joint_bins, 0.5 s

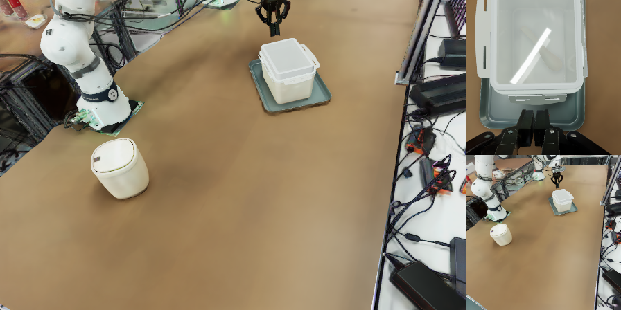R joints 28 34 24 -89 -28 115 117, 500 468 156, 13 -17 -98, -80 -59 0, 1. Camera 879 -584 743, -35 56 -75, 90 41 -12

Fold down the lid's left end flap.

127 134 125 122 125 140 130 4
